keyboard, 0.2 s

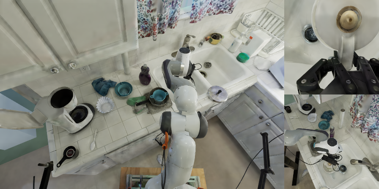R 267 961 694, 3 100 4, -50 5 -87, 31. Camera 1205, -1 86 51, 100 1 0

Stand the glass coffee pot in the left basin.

> d6 f27 w6 e2 j1 x31
